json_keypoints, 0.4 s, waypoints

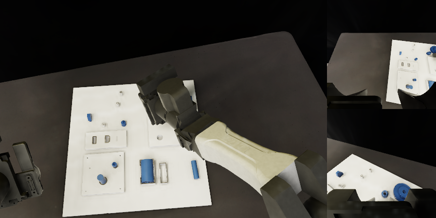R 499 -61 65, 80 29 -53, 35 -94 1, 35. L 336 251 210, 71 0 -70, -1 -100 -1, 74. Camera 146 -1 754, 44 -11 -89, -25 -97 -1
{"right": {"points": [403.2, -96.1, 128.6, 489.2, -35.2, 64.9, 508.3, -86.6, 65.2]}, "left": {"points": [251.0, 250.7, 293.8, 335.8, 203.8, 208.9, 337.0, 297.5, 210.1]}}

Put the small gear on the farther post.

{"right": {"points": [407.5, -100.6, 115.1, 492.6, -40.0, 49.9, 511.4, -91.6, 49.6]}}
